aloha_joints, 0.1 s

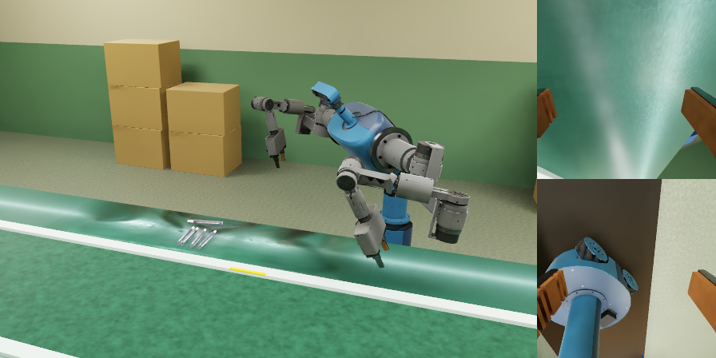R joints -122 5 116 -82 114 62, 336 -494 52, -22 -2 -98, -63 -76 16, 68. L joints -54 14 -111 -111 120 3, 347 486 54, -47 2 -88, -61 -73 30, 68. Base. Camera 1122 1708 818, -29 -89 -34, -95 31 0
[-0.950, 0.242, -1.930, -1.944, 2.097, 0.057, 1.00, -2.123, 0.092, 2.022, -1.426, 1.988, 1.090, 1.00, 0.000, 0.000, 0.000]

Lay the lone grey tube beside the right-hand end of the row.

[-0.949, 0.242, -1.930, -1.944, 2.097, 0.057, 1.00, -2.123, 0.092, 2.022, -1.426, 1.988, 1.090, 1.00, 0.010, -0.004, -0.008]
